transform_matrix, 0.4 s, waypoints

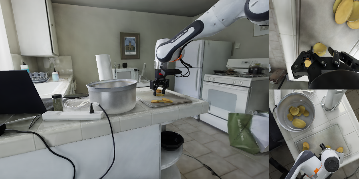R 714 -69 17, 8 -1 -100, 29 96 1, 71. Camera 219 692 243, 67 -71 -21, -73 -68 -3
matrix: -0.955 0.287 0.076 0.714 0.287 0.958 -0.008 -0.069 -0.075 0.014 -0.997 0.017; gripper: 0.071

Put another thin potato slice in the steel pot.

matrix: -0.956 0.278 0.094 0.711 0.276 0.960 -0.034 -0.070 -0.100 -0.007 -0.995 0.009; gripper: 0.070
